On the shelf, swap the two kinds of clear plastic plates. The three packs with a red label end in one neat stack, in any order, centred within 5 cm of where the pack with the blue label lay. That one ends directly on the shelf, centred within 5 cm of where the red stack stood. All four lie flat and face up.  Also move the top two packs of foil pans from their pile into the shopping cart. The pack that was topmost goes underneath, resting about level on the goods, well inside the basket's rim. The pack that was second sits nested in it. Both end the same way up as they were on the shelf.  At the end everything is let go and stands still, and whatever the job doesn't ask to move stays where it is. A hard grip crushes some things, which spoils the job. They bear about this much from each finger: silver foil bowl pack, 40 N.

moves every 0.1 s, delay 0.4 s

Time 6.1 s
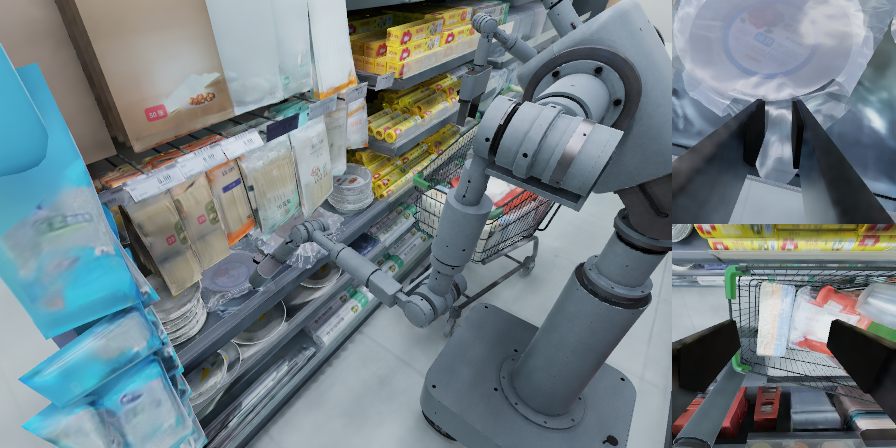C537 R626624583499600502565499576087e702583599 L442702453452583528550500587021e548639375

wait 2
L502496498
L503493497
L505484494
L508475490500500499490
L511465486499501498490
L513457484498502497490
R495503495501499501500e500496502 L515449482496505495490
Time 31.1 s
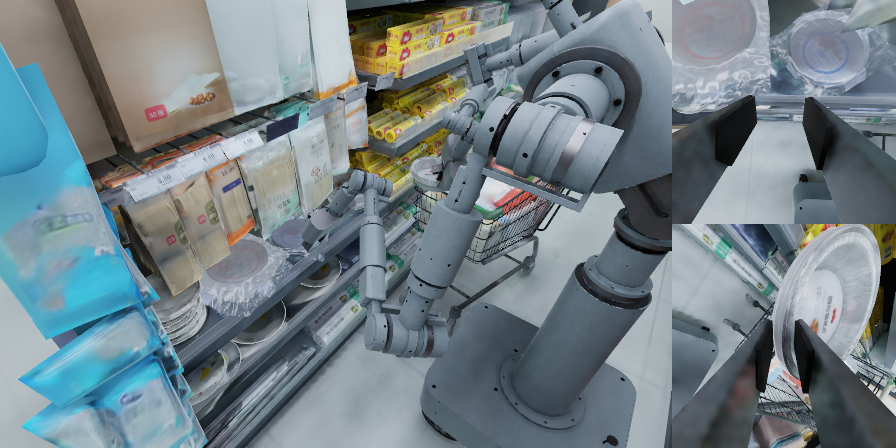C537 R599658531505584553508447584020e629582569 L485670461462587532565500576046e525631354

R550506544501513499500
R551507541501511500500
R554509540501510500500
R556510538501509500500
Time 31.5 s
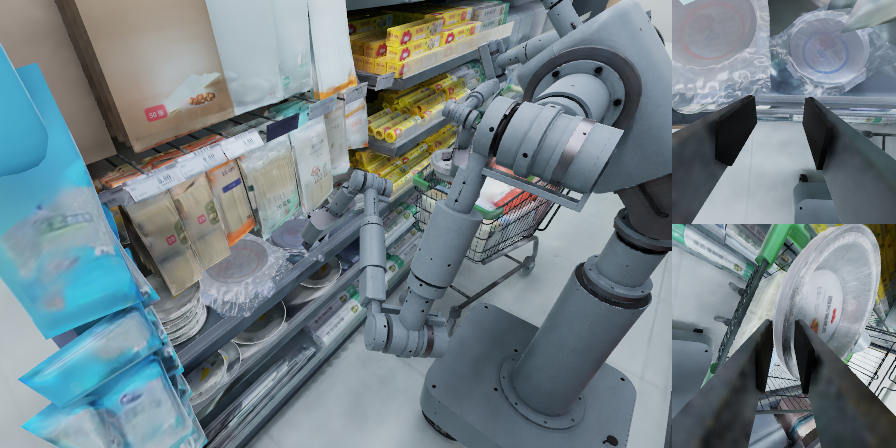C537 R617659551517585551528447580020e648582585 L485670461462587532565500576046e525631354

R556510537501508500500
R557510538501508499500
R558510539502508499500
R558509538502508500500
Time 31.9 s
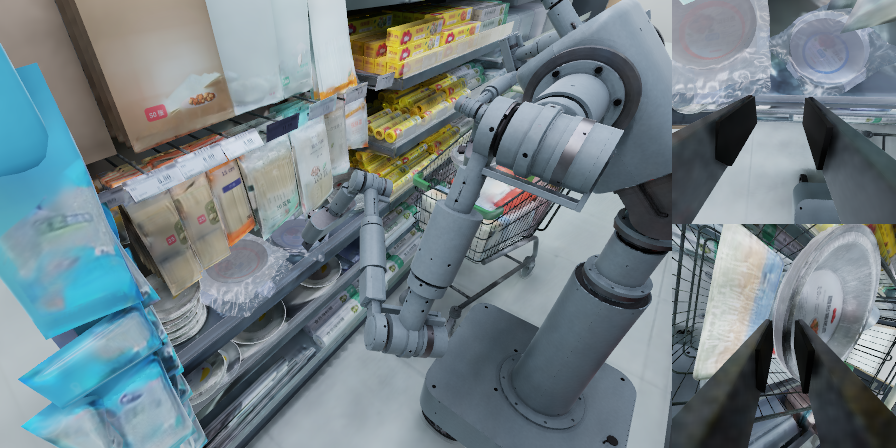C537 R639663568524584548540446574020e672578597 L485670461462587532565500576046e525631354

R557510536501508500500
R557511537501508500500
R549515532501507499500
R542519527501506499500
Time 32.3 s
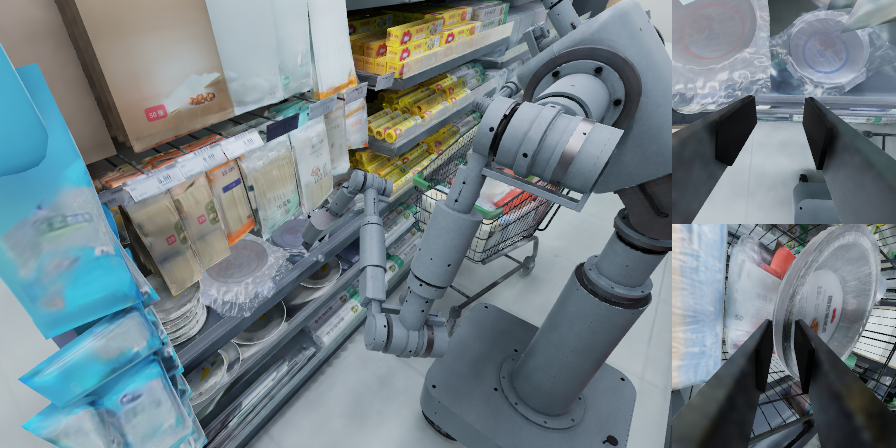C537 R663668584529584547549445568020e698570603 L485670461462587532565500576046e525631354

R527528517
R515535508
R507532503
R503525501
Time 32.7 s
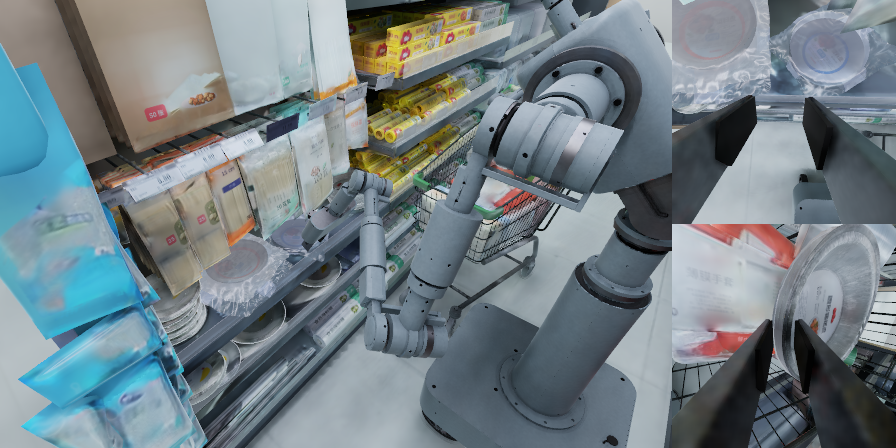C537 R683675598533583544556445562020e717564602 L485670461462587532565500576046e525631354

R502521500
R501519501
R500516501
R500514500
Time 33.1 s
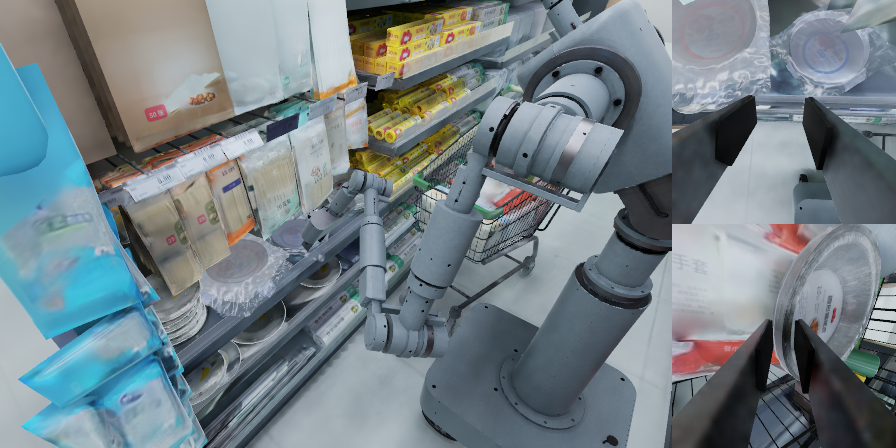C537 R687688601534583544556444561020e719567601 L485670461462587532565500576046e525631354

R500507500500500500526
R500501500500500500526
R500500500500500500512
hold
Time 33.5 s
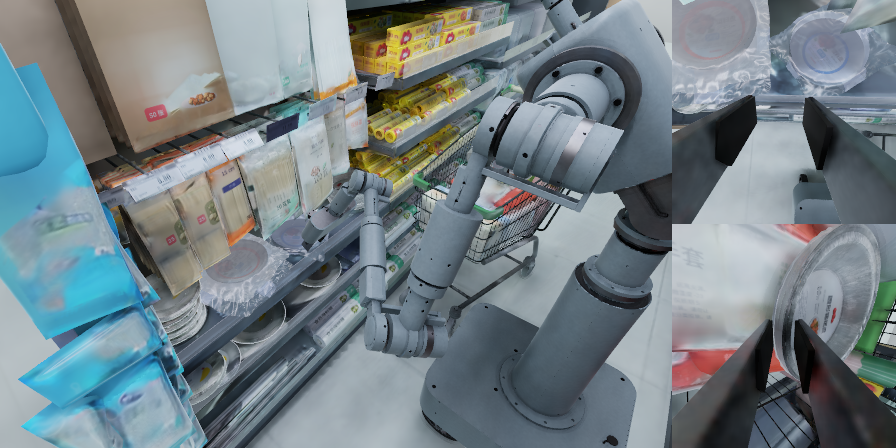C537 R688695601535583544556444561020e716571601 L485670461462587532565500576046e525631354

hold
hold
hold
hold
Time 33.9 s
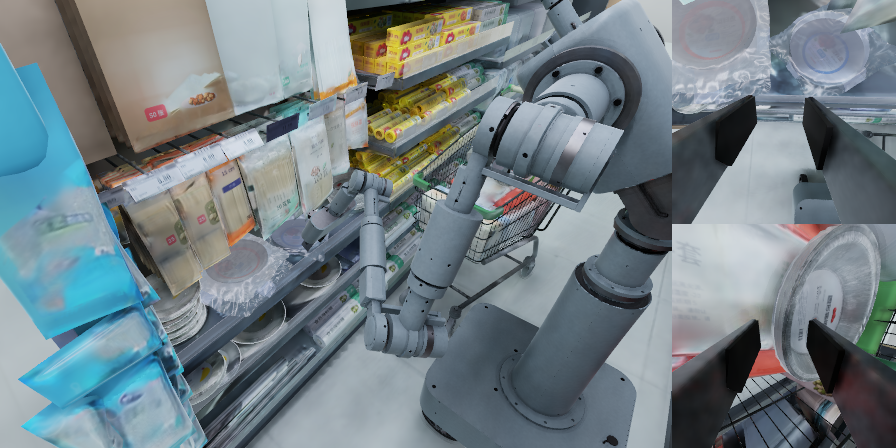C537 R688695601535583545556444561046e716572601 L485670461462587532565500576046e525631354

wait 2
R498494497
R495488494
R489480488
R483473484
R469472482499495500500
R456473480499491500500
R447473478499489500500
R440473476498487500500
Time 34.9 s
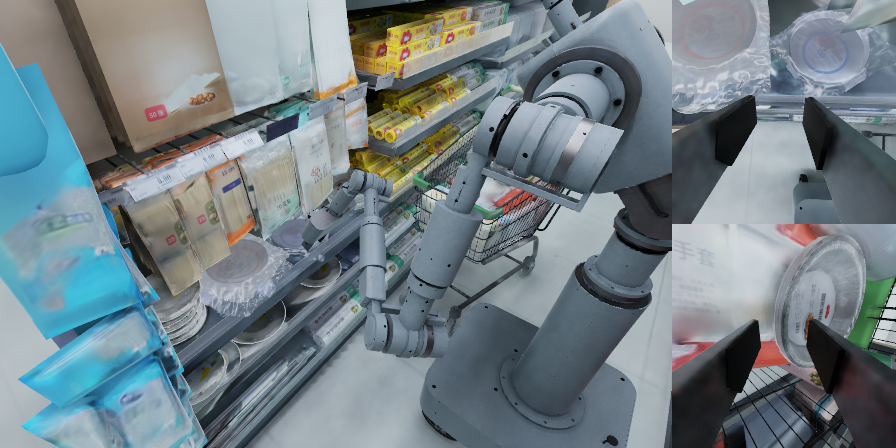C537 R685687597535582545555443561046e712571601 L485670461462587532565500576046e525631354

R437474474498486500500
R439475474499486500500
R438478472499485501500
R439481471499484501500
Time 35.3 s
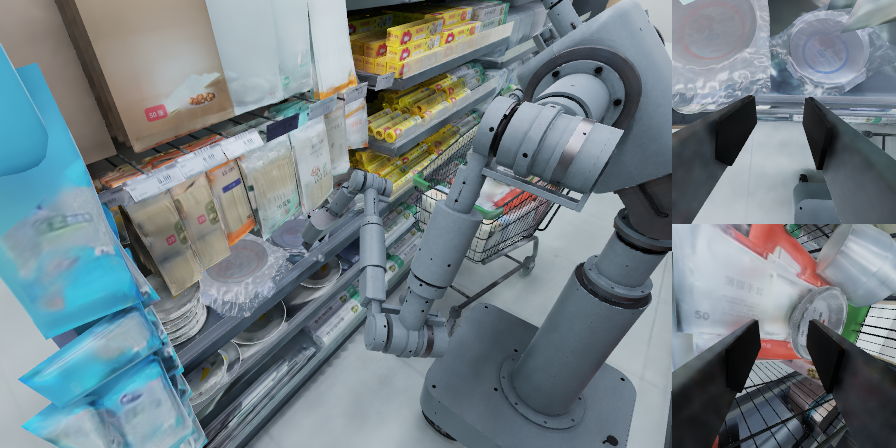C537 R663675587529583548545444570046e698573602 L485670461462587532565500576046e525631354

R438486467499481500500
R439488466499480500500
R439491465499480500500
R439494464500479500500
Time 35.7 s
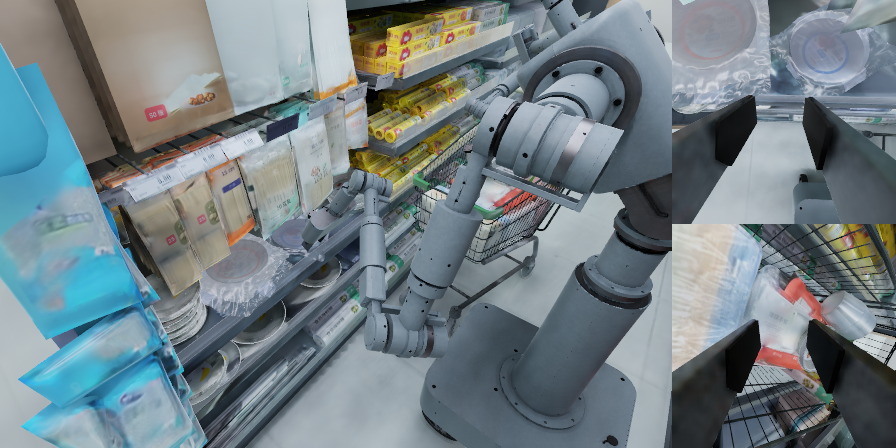C537 R637665575517584552528445579046e675575599 L485670461462587532565500576046e525631354

R440495463500479500500
R439494462500478501500
R439496467500477501500
R439498473500477500500
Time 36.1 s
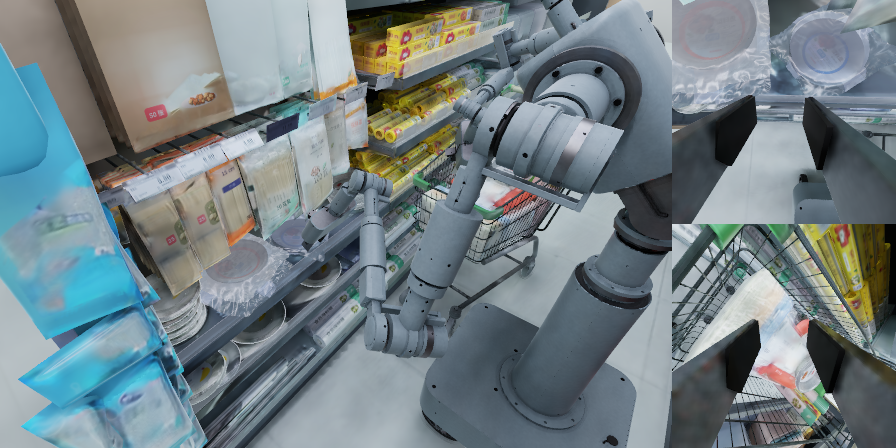C537 R611661560502584554502446584046e653575591 L485670461462587532565500576046e525631354

R438501482500476500500e482494488
R438504490500475500500e490494494
R439508501500474500500
R438510510501473500500
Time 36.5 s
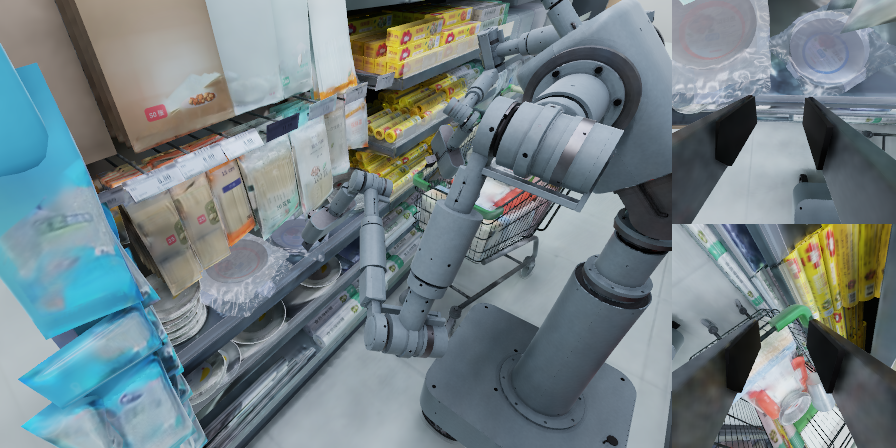C537 R584660546483584551473446580046e638573583 L485670461462587532565500576046e525631354

R446510513500476501500
R454510515500480501500
R469507512500486500500
R483504508500492500500
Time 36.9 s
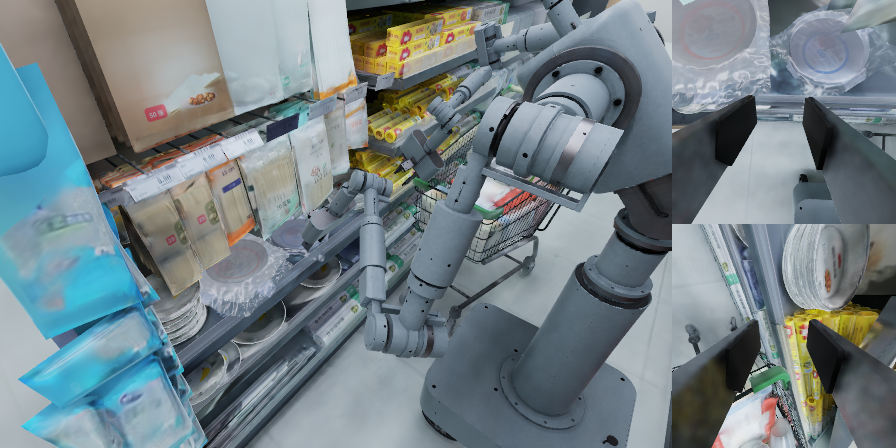C537 R556663543463584539442447561046e634569581 L485670461462587532565500576046e525631354

R492502504501497500500
R498500501
hold
hold
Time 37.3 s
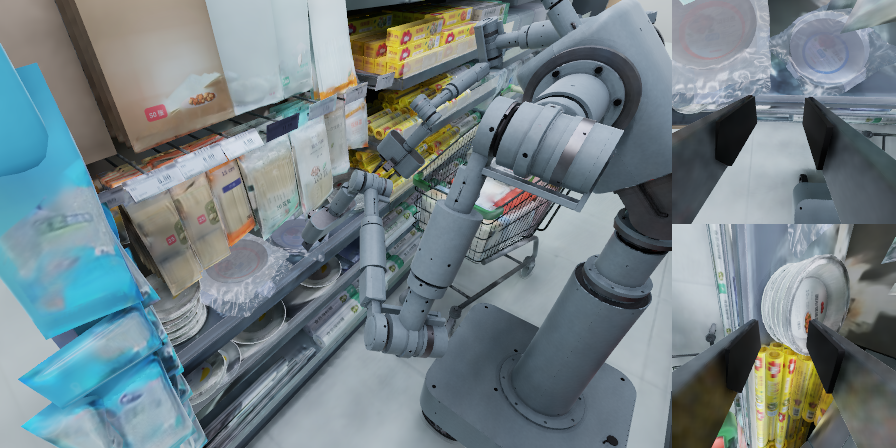C537 R541666548454584529430445546046e635567583 L485670461462587532565500576046e525631354

hold
R499505502
R497510504
R494515505
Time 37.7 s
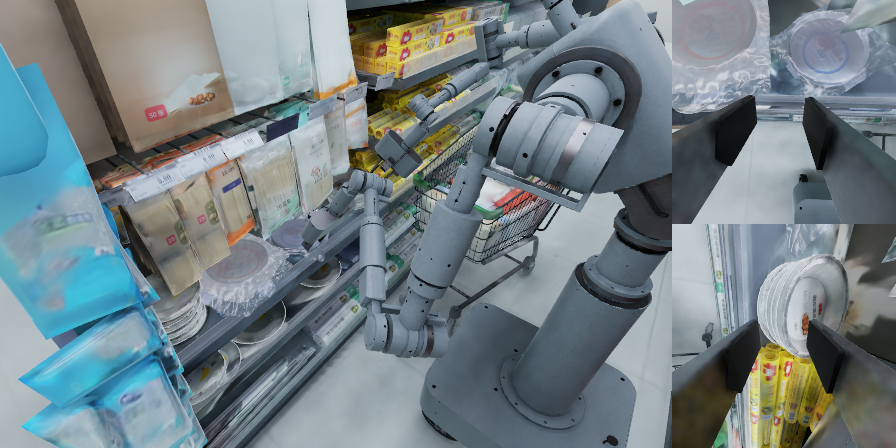C537 R541666549454584530430445546046e635567583 L485670461462587532565500576046e525631354

R492519506
R492519507
R492518506
R493515505500500499495
R495511504500500499495
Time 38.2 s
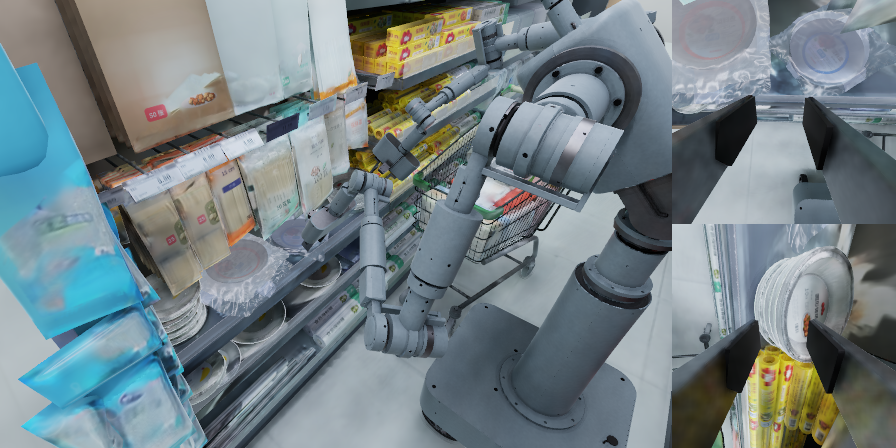C537 R538672552454584530430445546046e635570581 L485670461462587532565500576046e525631354

R498505502500500500491
R500501500500500500491
R500500500500500500491
R500500500500500500491
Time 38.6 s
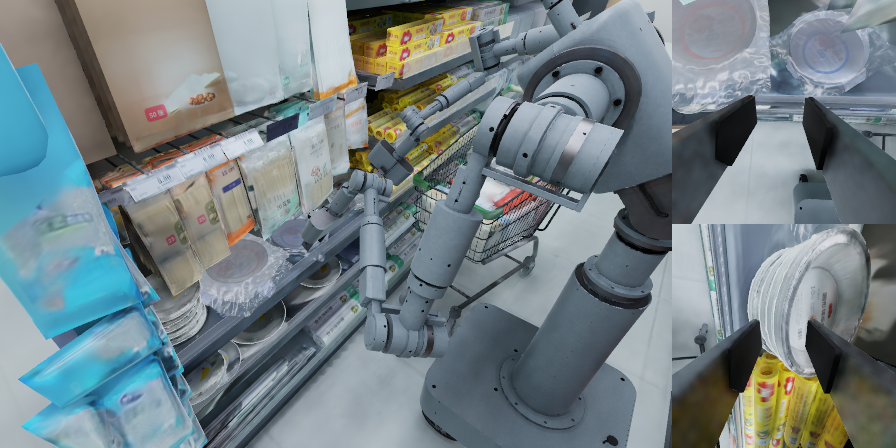C537 R535678554454584530430445546042e634573579 L485670461462587532565500576046e525631354

R500500500500500500491
R500500500500500500491
R500500500500500500491
R500500500500500500491
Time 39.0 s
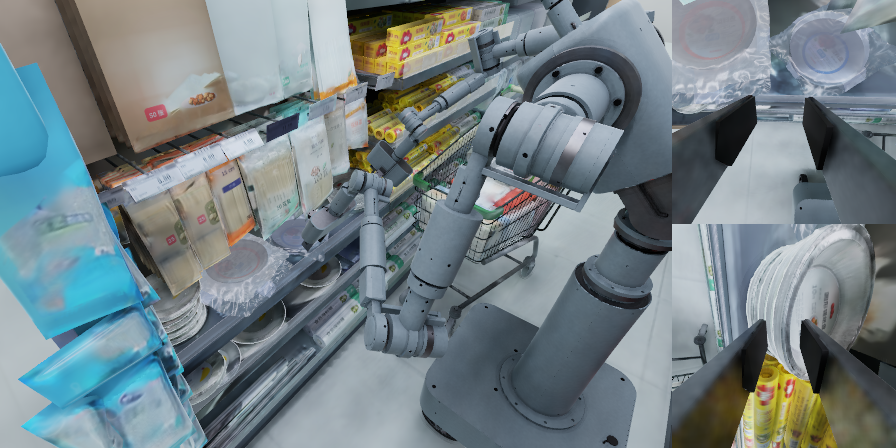C537 R535678554455584530430445546029e633574579 L485670461462587532565500576046e525631354

R500500500500500500491
R500500500500500500495
R500500500500500500492
R500500500500500500495
